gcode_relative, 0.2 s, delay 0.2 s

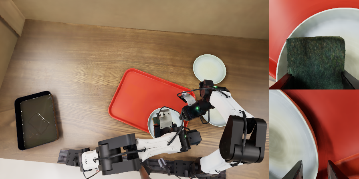R 237 -188 40, -26 38 -89, 37 -81 -46, 27. L 184 -72 64, 45 21 -87, 28 -96 -8, 45. Camera 74 51 924, 31 2 -95, 9 -100 1

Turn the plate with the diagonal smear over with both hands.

T1 G91 G1 X-1.1 Y0.4 Z-0.7 A0.0 B0.0 C0.0 S28.0
T2 G91 G1 X0.2 Y-0.3 Z1.1 A-0.1 B-0.2 C0.0 S34.4
